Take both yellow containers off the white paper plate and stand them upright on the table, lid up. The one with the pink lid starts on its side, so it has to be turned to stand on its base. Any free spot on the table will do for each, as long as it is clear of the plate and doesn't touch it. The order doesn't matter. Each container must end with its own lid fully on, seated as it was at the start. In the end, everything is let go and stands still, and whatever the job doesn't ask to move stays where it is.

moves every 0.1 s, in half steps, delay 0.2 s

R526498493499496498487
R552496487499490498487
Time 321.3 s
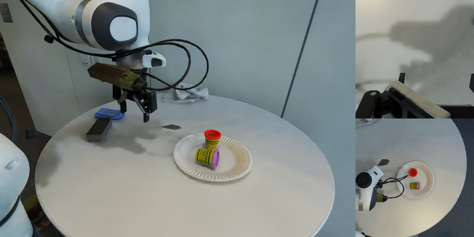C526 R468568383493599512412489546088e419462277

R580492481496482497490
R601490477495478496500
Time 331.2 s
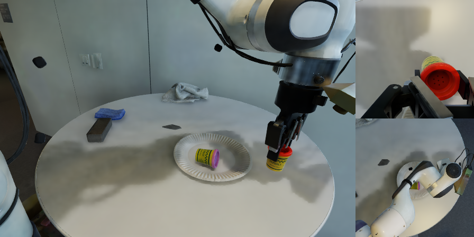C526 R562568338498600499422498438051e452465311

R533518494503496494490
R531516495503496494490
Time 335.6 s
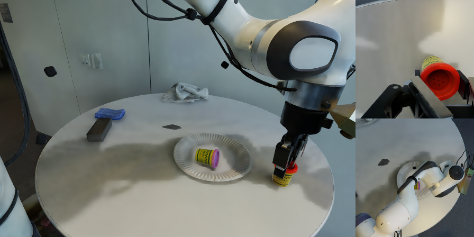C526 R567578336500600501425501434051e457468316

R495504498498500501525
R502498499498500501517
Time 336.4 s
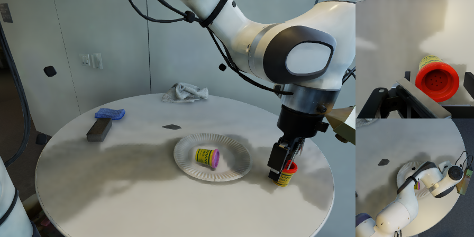C526 R566580336499600500425500433075e457468316

hold
R496500497
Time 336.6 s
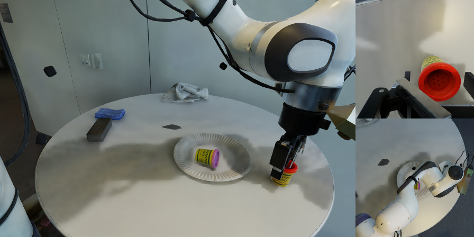C526 R567579336500600500426500433075e457468316

R496476497
R496450497
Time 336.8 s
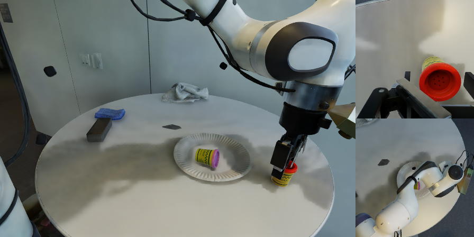C526 R567579336501600500426500433075e457468316

R484414504507496510500
R469386509514488518500
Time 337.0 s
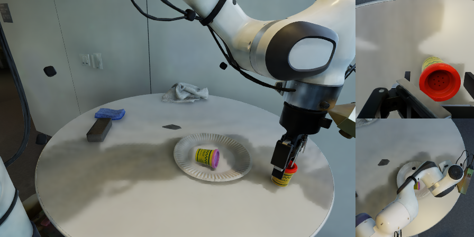C526 R568577336501600499426500433075e457468315

R444404518518482522500
R425432525522476525500
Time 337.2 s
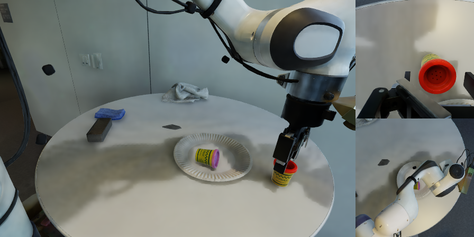C526 R567572336499600500426499433075e456467314

R418468529521478523500
R410492535522476525500
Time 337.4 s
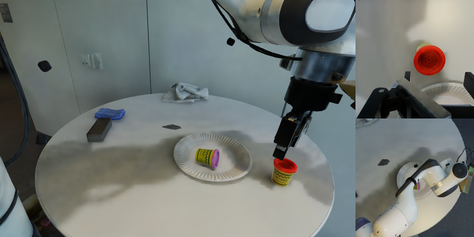C526 R563564337494600503429498430075e454466311

R404504541524474526500
R407508539524476524500
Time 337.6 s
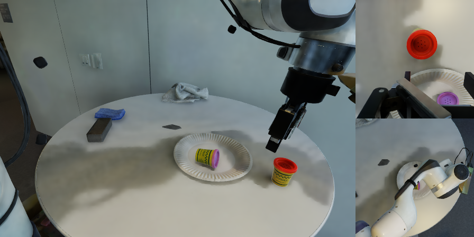C526 R556560339486599507433496426075e452465309

R405512538525478523500
R404516536525478523500
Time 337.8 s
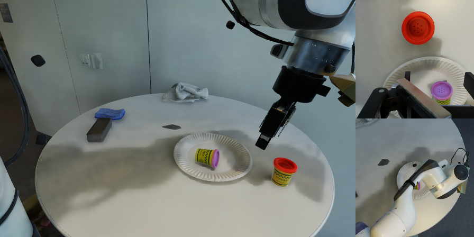C526 R552561341481598509437495423075e451464309

R406518535524478521500
R429514528519484515500
